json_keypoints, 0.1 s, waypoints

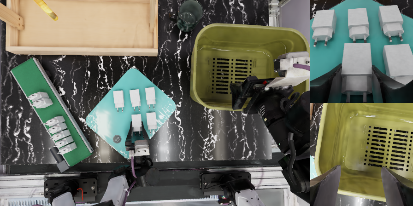R 363 -254 281, 78 6 -62, 8 -100 0, 57. L 240 46 28, 99 5 -12, 5 -100 -5, 36. Camera 313 0 741, 1 -4 -100, -2 -100 4
{"right": {"points": [269.3, -262.0, 356.1, 359.8, -216.1, 281.4, 365.8, -292.4, 281.1]}, "left": {"points": [121.2, 39.6, 42.2, 241.5, 18.1, 26.9, 238.8, 73.9, 29.6]}}

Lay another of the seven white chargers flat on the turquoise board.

{"right": {"points": [269.2, -261.5, 356.2, 359.4, -215.6, 281.3, 365.6, -291.7, 281.1]}, "left": {"points": [122.6, 38.1, 34.1, 243.4, 25.3, 22.9, 239.9, 70.0, 23.7]}}
